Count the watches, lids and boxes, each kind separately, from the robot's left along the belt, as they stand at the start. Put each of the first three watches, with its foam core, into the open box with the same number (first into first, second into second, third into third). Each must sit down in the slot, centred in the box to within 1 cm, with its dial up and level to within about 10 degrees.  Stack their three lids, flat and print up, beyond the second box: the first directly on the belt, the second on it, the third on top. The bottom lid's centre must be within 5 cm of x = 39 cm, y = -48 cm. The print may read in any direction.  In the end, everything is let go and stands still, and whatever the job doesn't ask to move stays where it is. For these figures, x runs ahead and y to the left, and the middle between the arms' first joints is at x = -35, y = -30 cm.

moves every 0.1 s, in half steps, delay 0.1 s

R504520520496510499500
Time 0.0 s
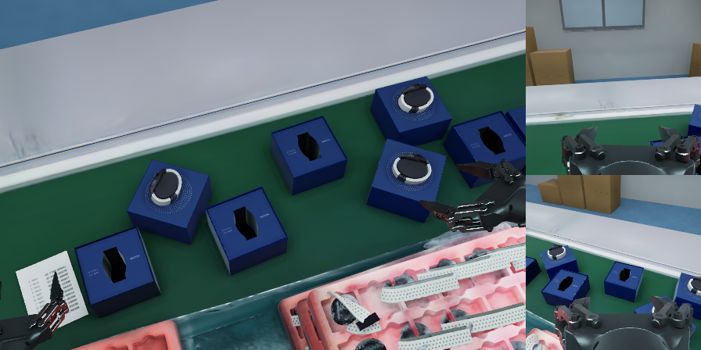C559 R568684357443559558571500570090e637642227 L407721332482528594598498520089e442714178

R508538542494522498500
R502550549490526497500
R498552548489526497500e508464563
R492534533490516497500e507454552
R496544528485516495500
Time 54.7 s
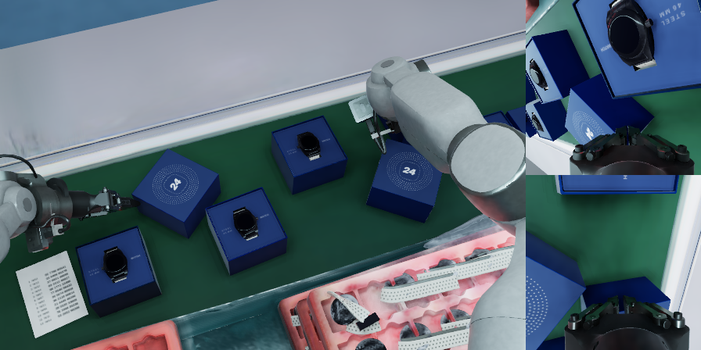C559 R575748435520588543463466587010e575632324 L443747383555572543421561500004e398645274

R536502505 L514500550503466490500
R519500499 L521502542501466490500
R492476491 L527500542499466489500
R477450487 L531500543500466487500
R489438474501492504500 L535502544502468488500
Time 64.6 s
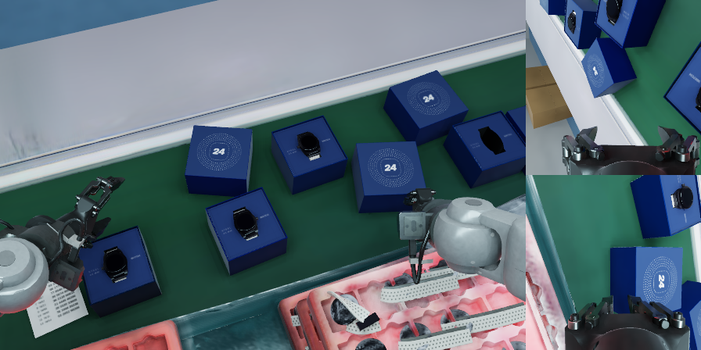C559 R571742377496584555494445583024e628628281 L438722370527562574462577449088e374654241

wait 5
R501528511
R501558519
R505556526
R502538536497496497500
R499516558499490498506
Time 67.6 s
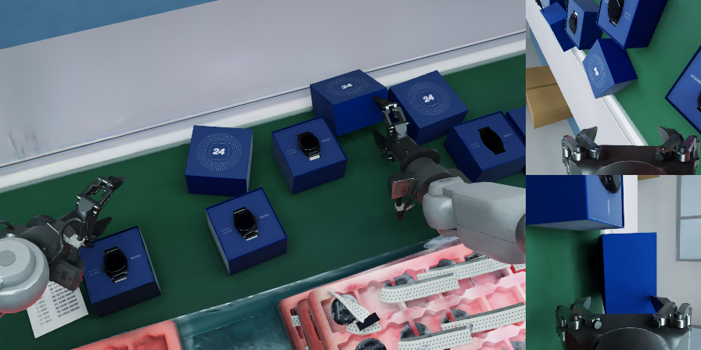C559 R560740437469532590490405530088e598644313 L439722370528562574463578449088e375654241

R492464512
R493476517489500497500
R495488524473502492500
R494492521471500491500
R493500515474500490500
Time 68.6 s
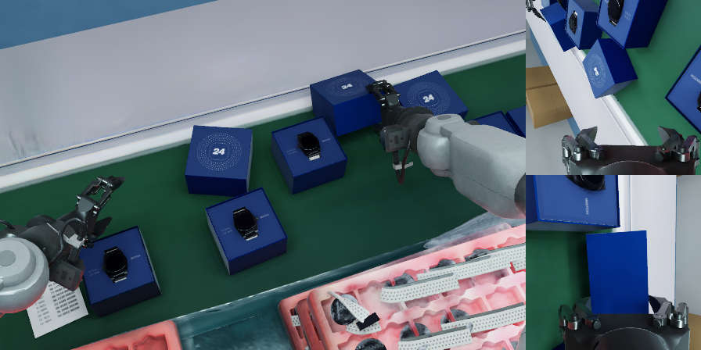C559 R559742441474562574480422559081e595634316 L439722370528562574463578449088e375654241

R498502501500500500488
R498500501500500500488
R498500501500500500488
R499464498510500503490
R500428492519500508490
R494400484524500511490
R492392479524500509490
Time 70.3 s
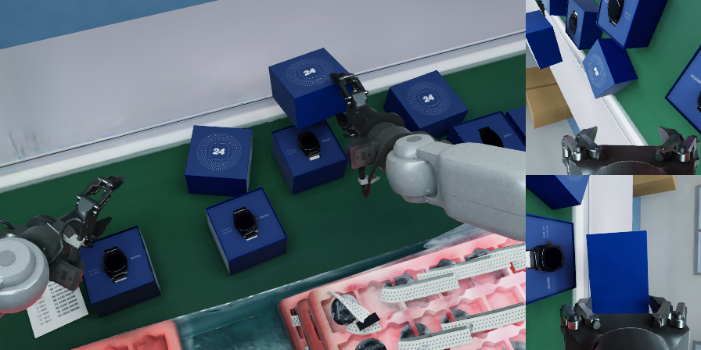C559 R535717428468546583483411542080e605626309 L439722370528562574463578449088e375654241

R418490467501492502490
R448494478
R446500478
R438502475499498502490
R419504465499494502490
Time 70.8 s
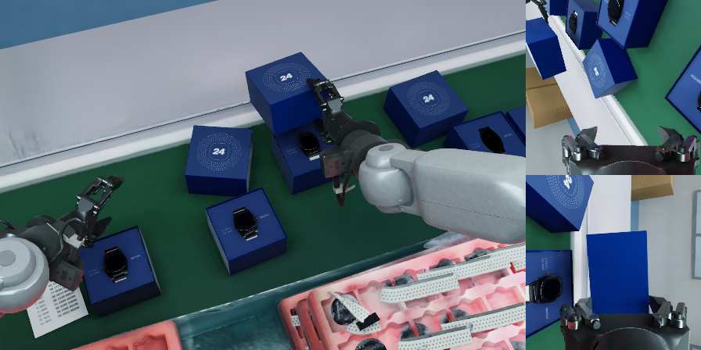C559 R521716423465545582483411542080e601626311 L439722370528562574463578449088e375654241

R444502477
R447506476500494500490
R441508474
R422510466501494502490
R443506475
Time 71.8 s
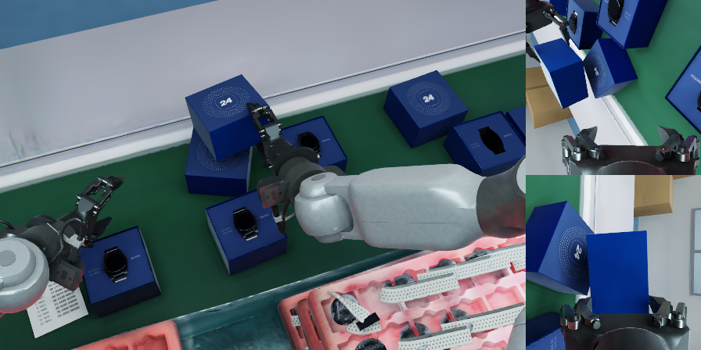C559 R495720412461544581481410540080e589629319 L439722370528562574463578449088e375654241

R474504488e476492510
R476504491502498501490e474490511
R470502489
R476500491
R481502492
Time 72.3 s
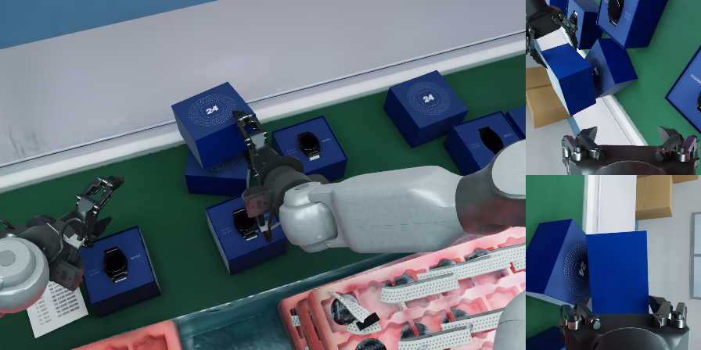C559 R489722409459544580481410539080e584629321 L439722370528562574463578449088e375654241

R483502493
R483502493e479488506
R483502495500498500490e477486508
R483498495
R490494499
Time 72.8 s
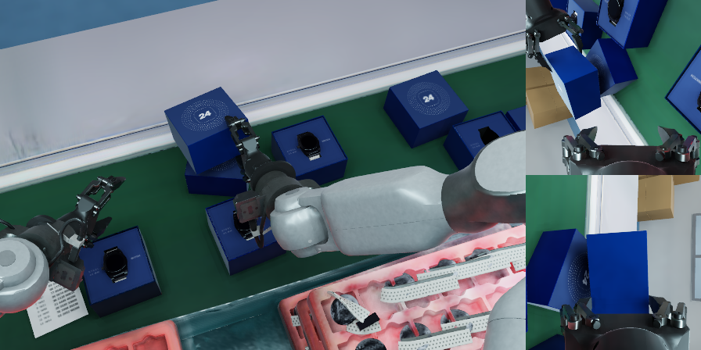C559 R486723407459544580481410539080e580628322 L439722370528562574463578449088e375654241

R498496501
R498496501
R498496501
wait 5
R510504507
R520510516502498501490
R521522513
R519534506
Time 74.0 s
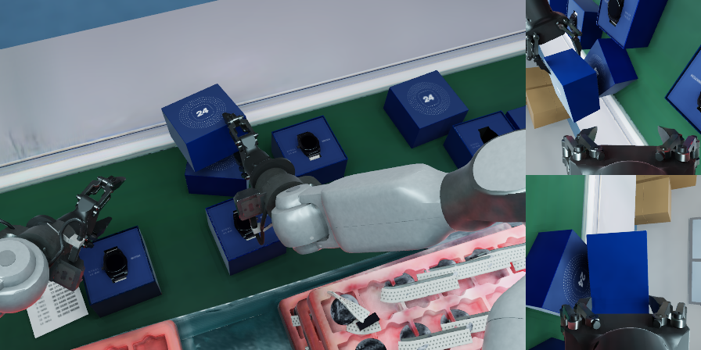C559 R486723409457542580481409538080e579628323 L439722370528562574463578449088e375654241

R507542496498502499514
R502546494500500500510e475516507
R506532479498500499507e486504504
R514518467
R518498460
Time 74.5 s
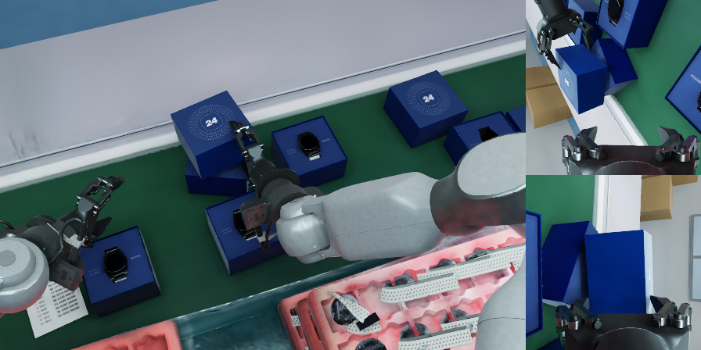C559 R488730407458542580481409538088e577631323 L439722370528562574463578449088e375654241

R525488464496500499500
R520490475e512470495
R520470477491500495500e513444491
R517454465484498491500
R510456480490500497500
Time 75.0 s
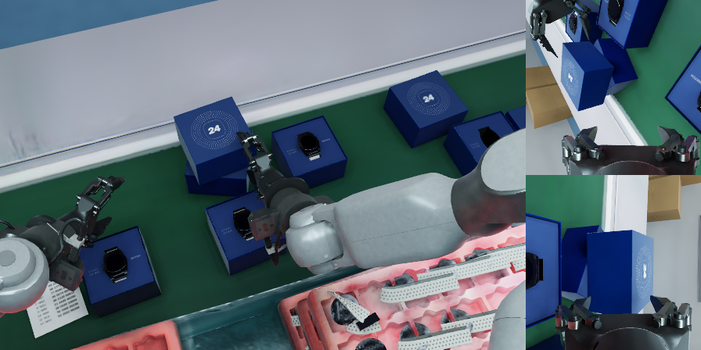C559 R492725398459550576477413544088e582624321 L439722370528562574463578449088e375654241

R509478498
R509506497
R506506495
R505506497
R505506497
R505506497
R502504499
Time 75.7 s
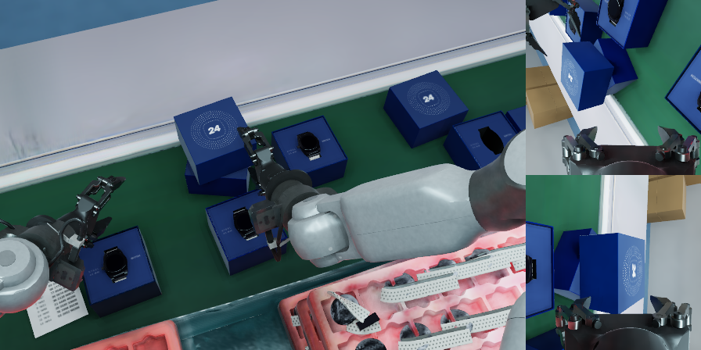C559 R493722398460550577478413545088e585618320 L439722370528562574463578449088e375654241

hold
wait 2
R530506505499502498493
R559508513495502496493
R552502515496504499494
R554496520498506499491
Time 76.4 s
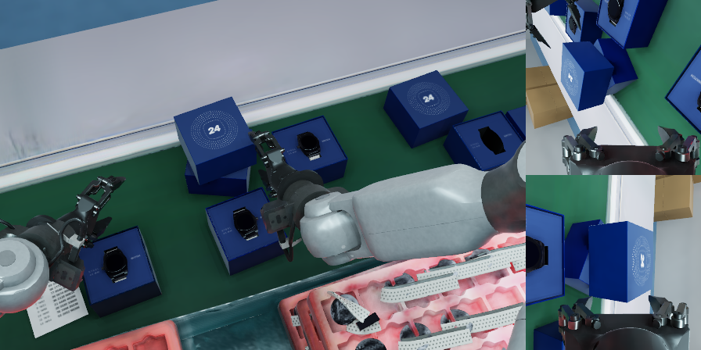C559 R501724399462553575477415548082e588617318 L439722370528562574463578449088e375654241

R561502518494504498492e521478485
R577504523495504496495e527474481
R552496520
R553498518497504497492
R561504518494504498492
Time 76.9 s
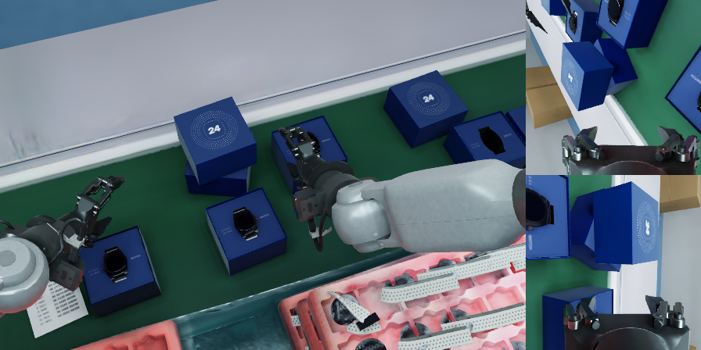C559 R513726401464557574476418552074e593614315 L439722370528562574463578449088e375654241

R577500527494506498495
R553500518497504497500
R552498520499504498493
R559504518496504499493
R580506524495506496495
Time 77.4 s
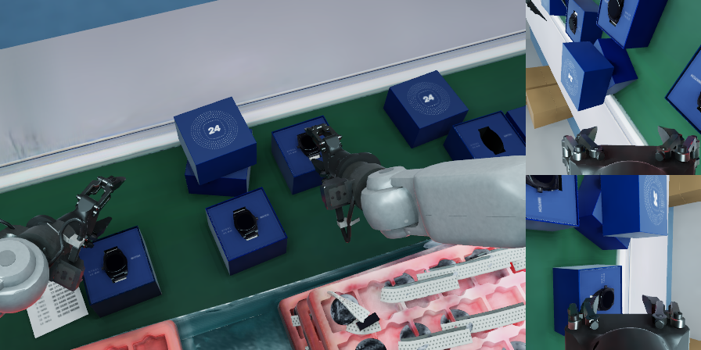C559 R526728405467562571476421557064e598612311 L439722370528562574463578449088e375654241

R553500518
R551498519499504498492
R559504518494504498492
R579508524495506496494
R552500520e521508485
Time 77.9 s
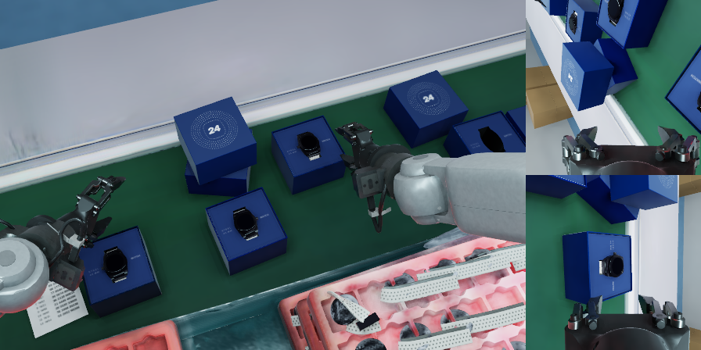C559 R544730409471567569476426562054e604612307 L439722370528562574463578449088e375654241

R551504517496504499493e521510485
R559506518494504500493
R579508524495506496495
R553504518
R551504517499504498492
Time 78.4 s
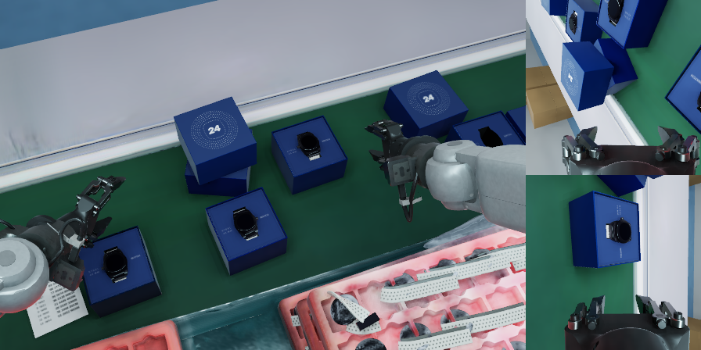C559 R556733412474570566477429566048e607613304 L439722370528562574463578449088e375654241

R559508518494504498492
R579512522493506496495
R554506516
R552510514497504497493
R561514514494502498493
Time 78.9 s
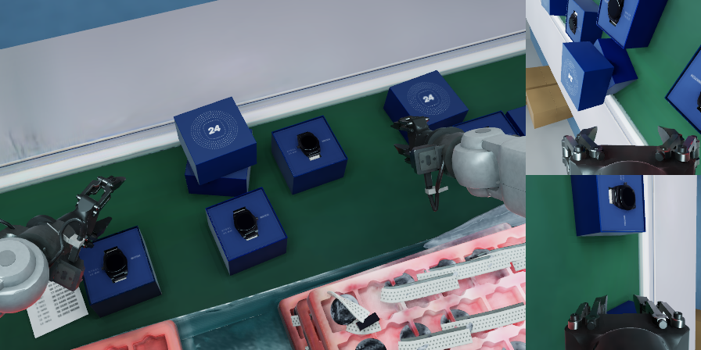C559 R570735415477574563478433570039e608614304 L439722370528562574463578449088e375654241

R578516519495504496495
R556510515497504497500
R552512514497504497492
R556512515495504496492e504518501
R562512516495504496495e501520502
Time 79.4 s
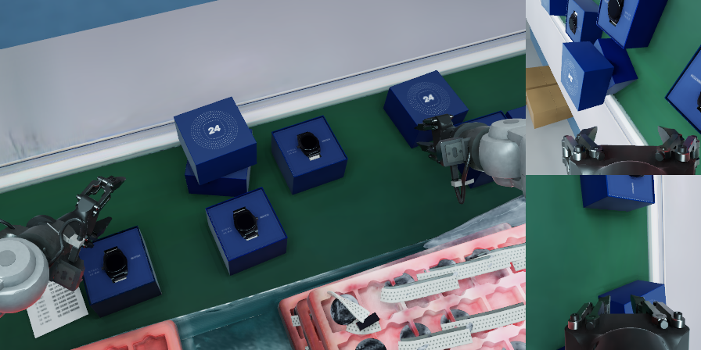C559 R583738418480577560478436574030e608617304 L439722370528562574463578449088e375654241

R550508515496504499500
R531506509
R521502508
R518502510498500499500
R524504509
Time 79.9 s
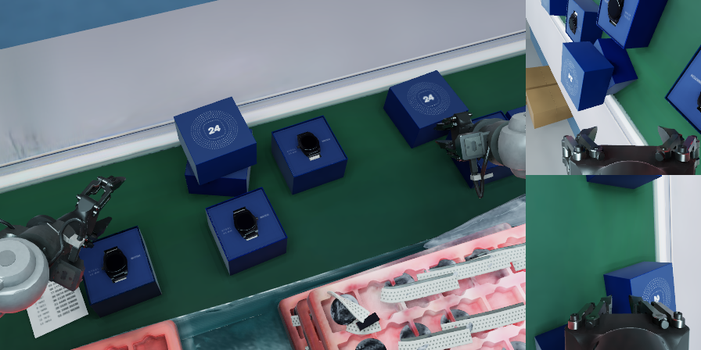C559 R594741420482579558479439577027e608620305 L439722370528562574463578449088e375654241

R516502509
R512502508
R510500507499500498500
R510500507
R508500509
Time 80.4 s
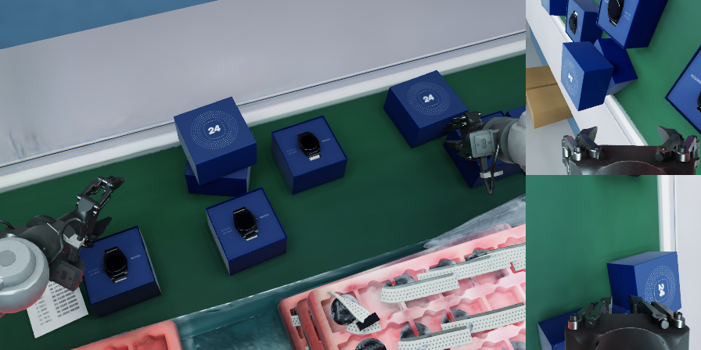C559 R598742421483580557479440577027e608621306 L439722370528562574463578449088e375654241

R508500507500502500500
R503500505
R496496505
R496496505
R496496505
R496496505
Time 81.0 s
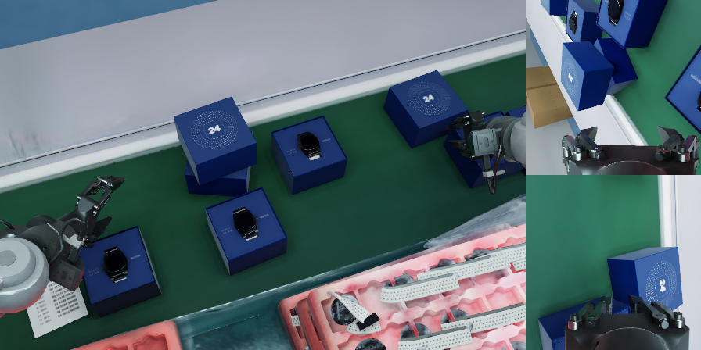C559 R599742421484580557480441578027e607622306 L439722370528562574463578449088e375654241

R497498503
hold
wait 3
R493528508
R489556517
R491548508
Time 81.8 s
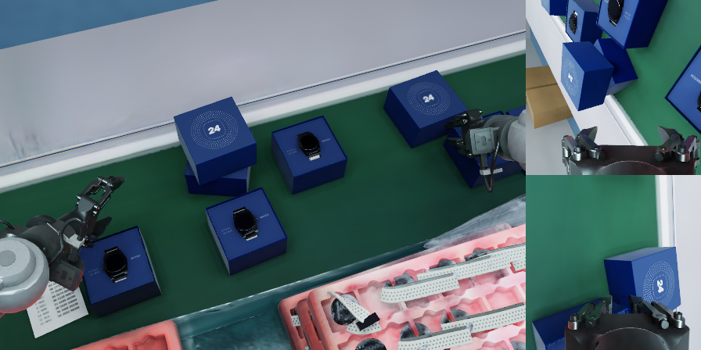C559 R598744424484580558480440577027e605624308 L439722370528562574463578449088e375654241

R487532517499498498506
R479522535500498500506
R471520539513498504517
R475516534527500506514
R489520516527500506515
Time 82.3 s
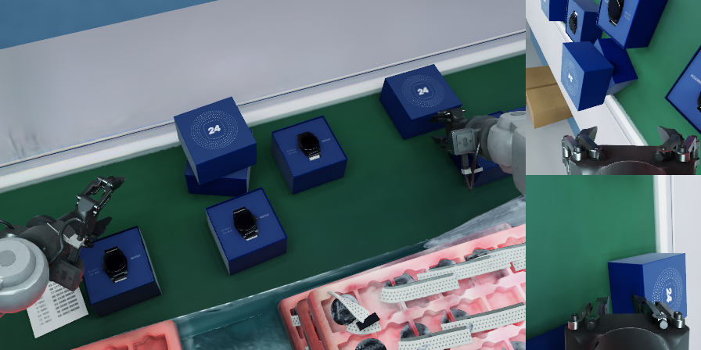C559 R593750432482575564481433572039e598632314 L439722370528562574463578449088e375654241

R493520508523500507509
R498508508523500507525
R497494511525500507522
R492484521529500509532
R489482528531500507521
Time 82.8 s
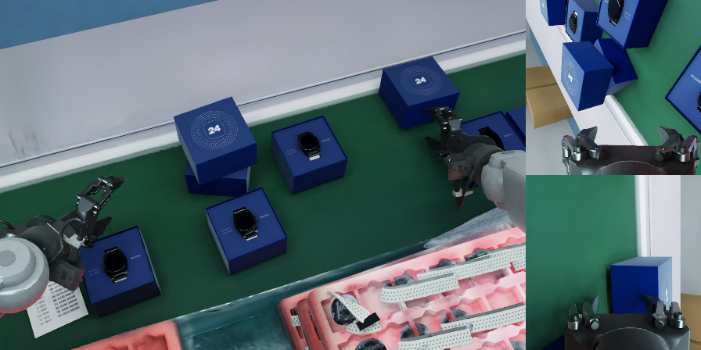C559 R592750436478555580486417554072e598641313 L439722370528562574463578449088e375654241

R485480535529500507513
R481474542529498509500
R481464542523498507500
R484466531516500503500
R490462520508500500500
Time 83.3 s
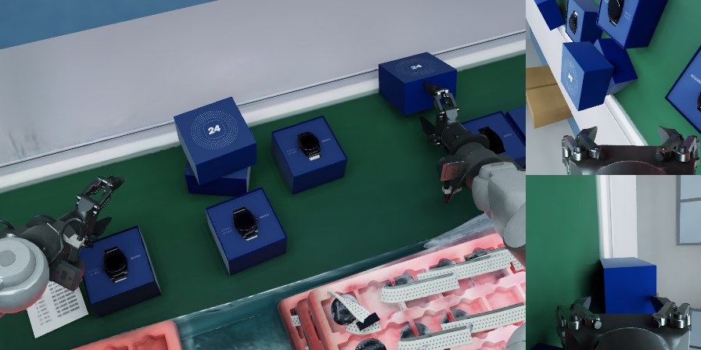C559 R588740447474531592492405530088e593650314 L439722370528562574463578449088e375654241

R494464513
R497474518487500496500
R499486523473502494500
R500490521473502494500
R500498513473500492500
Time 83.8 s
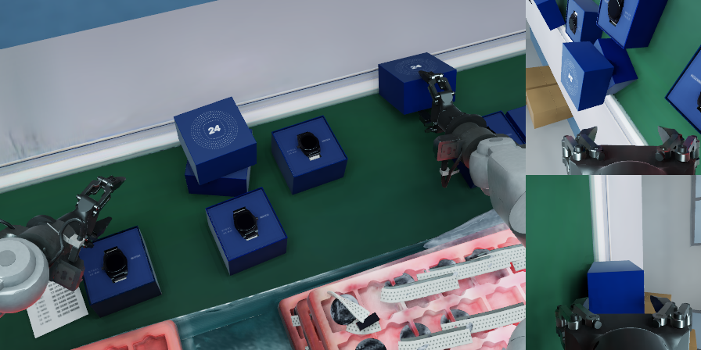C559 R586738451476546586489411544088e592645316 L439722370528562574463578449088e375654241

R501516504469498491500
R498518506471500491500
R498508508485500493479
R493496508498498499479
R498498501500500500485
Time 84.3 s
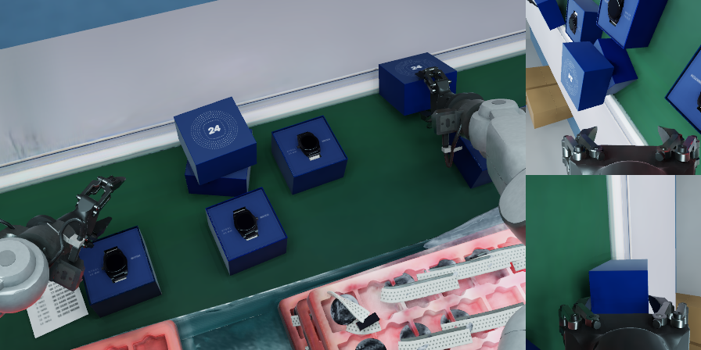C559 R587742451479562575484422560081e589642318 L439722370528562574463578449088e375654241

R498500499500500500488
R498500499500500500488
R500500500500500500488
R501462496511500503490
R502426492522500509490
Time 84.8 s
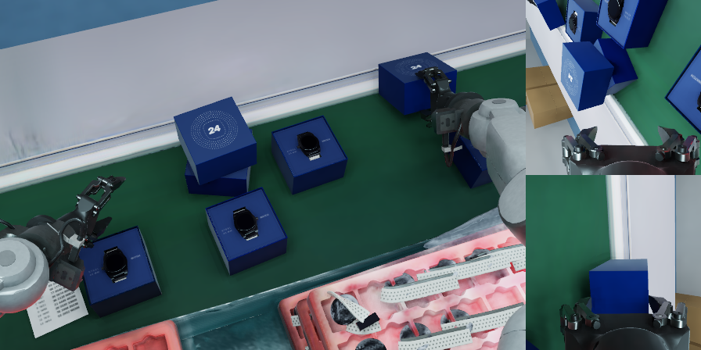C559 R585740451478560577483420558081e592640317 L439722370528562574463578449088e375654241

R495400482524500511490e574434462
R487394473522498509490e577436452
R460416473516496509490
R447444474507496506490
R440462471501492502490
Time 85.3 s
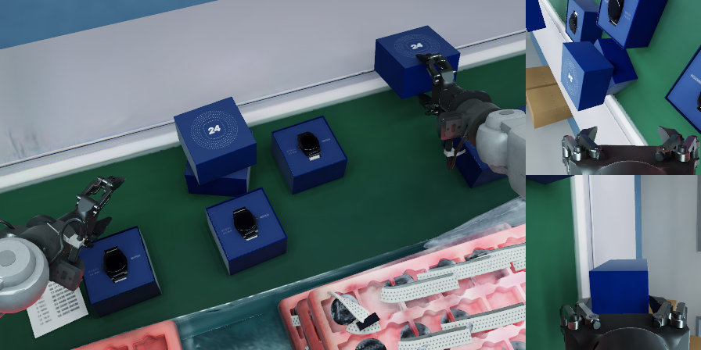C559 R579722446473546584487411545081e603628310 L439722370528562574463578449088e375654241

R461472484
R465472485500496500490
R454472478500496500490
R439462473501494502490
R460474482
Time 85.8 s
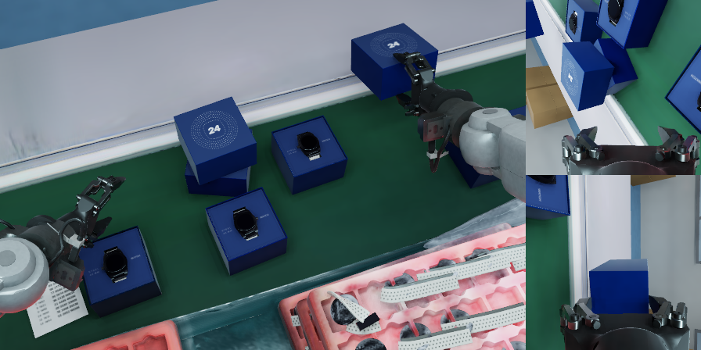C559 R564714440467546583485411543081e606622307 L439722370528562574463578449088e375654241

R461474482502494501490
R452474477502494501490
R441468474502494501490
R459476484
R457478483499494502490
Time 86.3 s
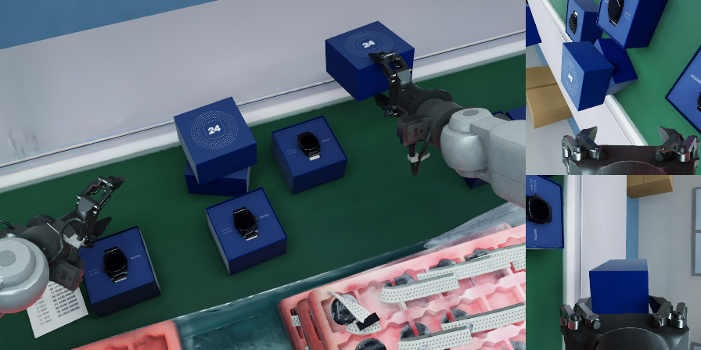C559 R553709435464545581483411542081e608618305 L439722370528562574463578449088e375654241

R448480478500492500490e509496490
R435474472502492501490e509496492
R457480483
R456484480501494502490
R446484478502494501490
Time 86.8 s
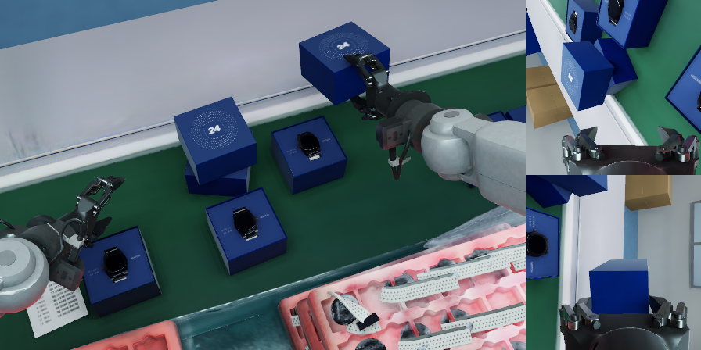C559 R540705429459545579481411541081e608616304 L439722370528562574463578449088e375654241

R429480472502492501490
R447482482502492501490
R449484483502492501490
R442486478502494501490
R425484471502492501490
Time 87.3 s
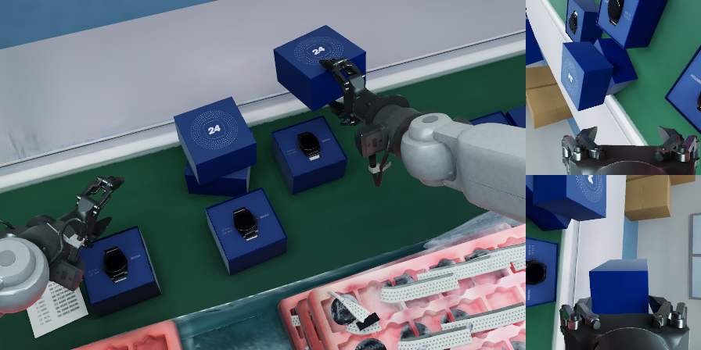C559 R526703423454545577478411539081e607615305 L439722370528562574463578449088e375654241

R446486480500492500490
R447488482500492500490
R442488478502494501490
R425490471502492501490e486504512
R446496478500492500490e491506508
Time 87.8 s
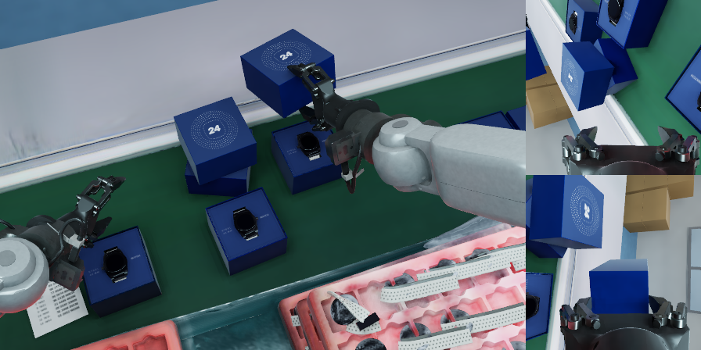C559 R513701418450544574476410537081e603613308 L439722370528562574463578449088e375654241

R448498478500494500490
R443498475502494501490
R424496467502490501490
R448500478500492500490
R448498478500492500490
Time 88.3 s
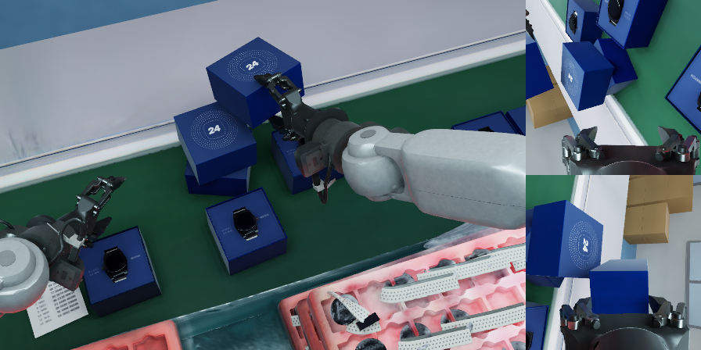C559 R498700411445544571474410535081e598613311 L439722370528562574463578449088e375654241

R444500477502494501490
R437498475502492501490
R447502476500492500490
R472500488
R478500491
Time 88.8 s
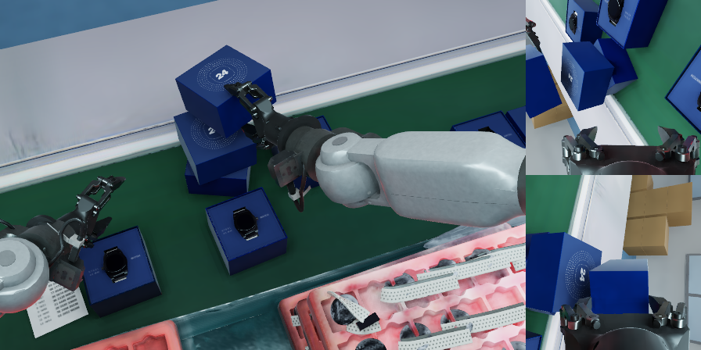C559 R486701407441544568472410533081e593613314 L439722370528562574463578449088e375654241

R476498491
R470498487500496500490
R476498491
R485500495
R487498496502498501490
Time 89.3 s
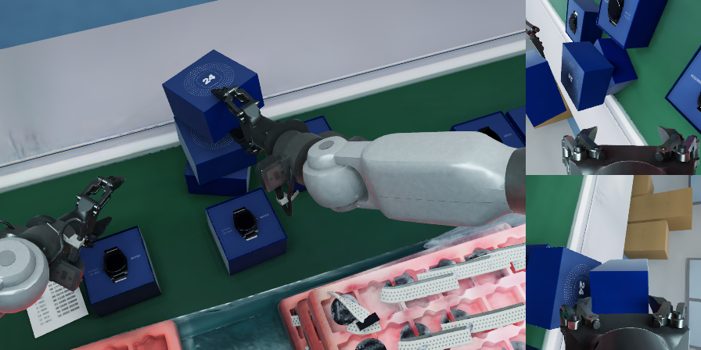C559 R481701405440544567472410533081e591613316 L439722370528562574463578449088e375654241

R485498495
R485498495
R487498496
R492498498
R496498499
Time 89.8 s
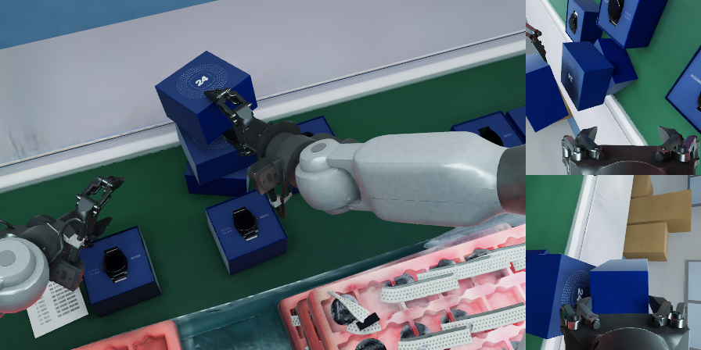C559 R479701404440543567471410533081e589614317 L439722370528562574463578449088e375654241

hold
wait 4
R499518496500498500490
R498536491
R502544492
R503542497
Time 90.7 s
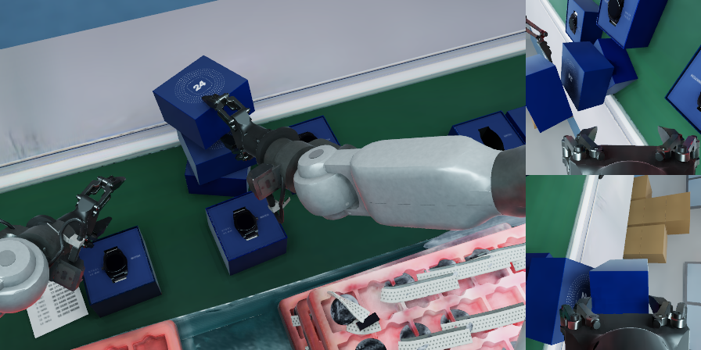C559 R478705402439543566472410532081e588616318 L439722370528562574463578449088e375654241

R504538501501500498514
R502542501501500498509
R514528489498500499506
R526514476
R538482470495500494500
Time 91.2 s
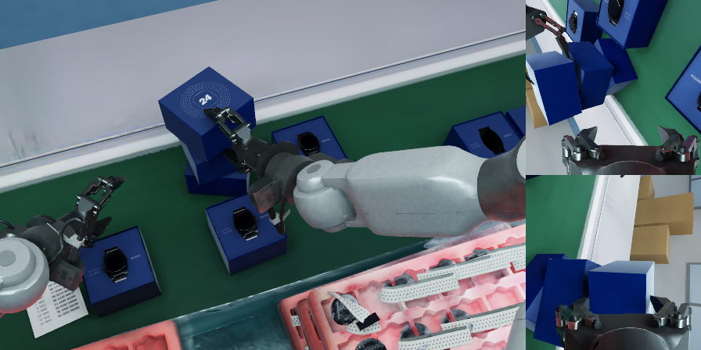C559 R479712400438543566471410532088e589617317 L439722370528562574463578449088e375654241

R545460470492502491500
R551436463493502494500
R561432451493502494500
R553452462
R534468479e549500462
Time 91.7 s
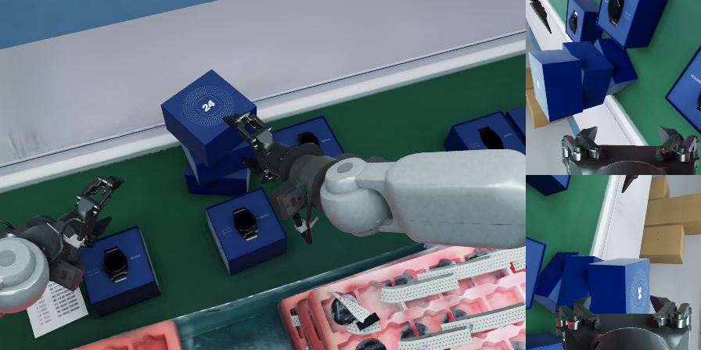C559 R489702390442551563465414537088e600610309 L439722370528562574463578449088e375654241

R525488487e535508475
R518492489
R515492492
R516496490
R517496491
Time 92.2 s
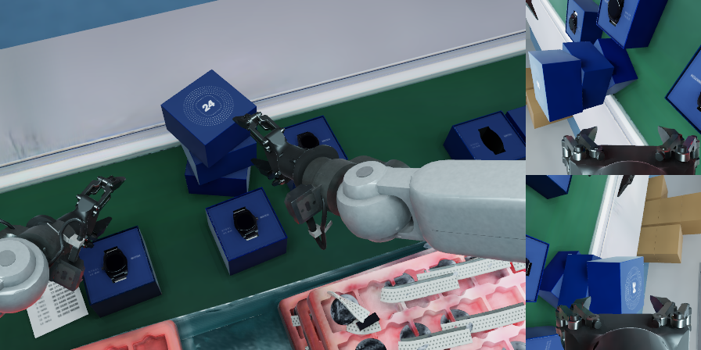C559 R493698386442551563466414537088e607610303 L439722370528562574463578449088e375654241

R517496491
R514498494
R509500497
R506502500
R506504500
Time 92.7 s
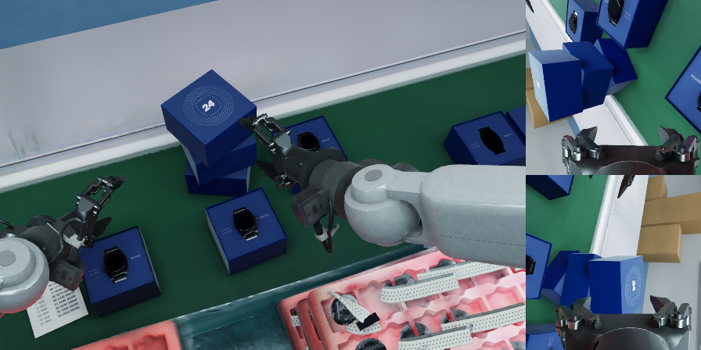C559 R495697385442551564466414537088e610610301 L439722370528562574463578449088e375654241

R506504502
R506504502
R504502501
hold
hold
hold
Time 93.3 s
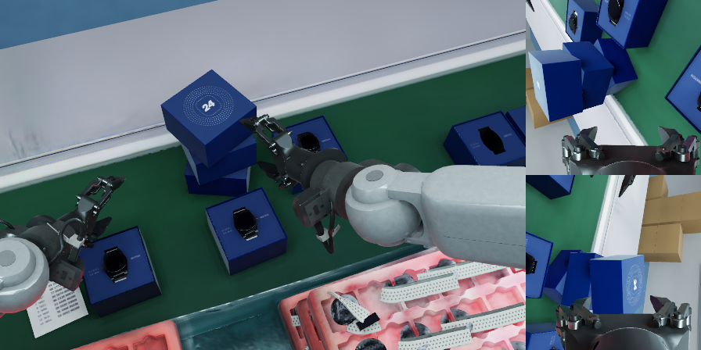C559 R496697385442551564466414538088e610610301 L439722370528562574463578449088e375654241

hold
hold
hold
hold
hold
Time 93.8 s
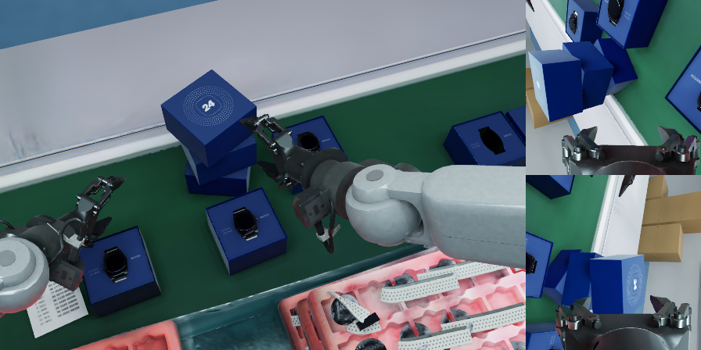C559 R496697385442551564466414538088e610610301 L439722370528562574463578449088e375654241

hold
hold
hold
hold
hold
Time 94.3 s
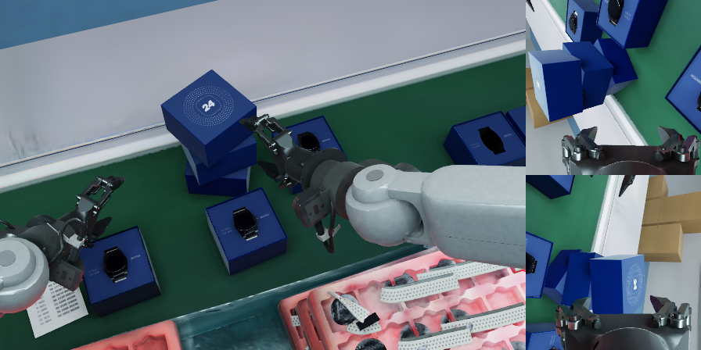C559 R496697385442551564466414538088e610610301 L439722370528562574463578449088e375654241

done
